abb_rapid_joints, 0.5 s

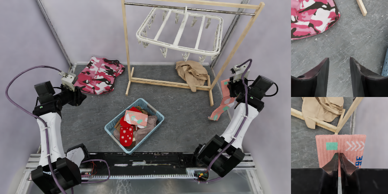R joints -42 63 64 -29 -39 -38, 306 -451 286, 93 3 -38, 15 -94 30, 2. L joints 24 53 52 -35 43 27, 278 312 237, 81 -39 -43, -43 -90 1, 32. Camera -193 1 891, 57 -2 -82, -1 -100 2
T_ROB_R: MoveAbsJ [-41.7,63.4,63.8,-29.1,-38.9,-37.8], vmax, fine, tool0;
T_ROB_R: g_MoveTo 2.4;
T_ROB_L: MoveAbsJ [24.2,52.9,51.8,-35.2,43.1,26.9], vmax, fine, tool0;
T_ROB_L: g_MoveTo 32.1;

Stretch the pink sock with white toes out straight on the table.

T_ROB_R: MoveAbsJ [-41.0,63.3,62.5,-26.2,-37.4,-36.5], vmax, fine, tool0;
T_ROB_R: g_MoveTo 0.0;
T_ROB_L: g_MoveTo 31.4;
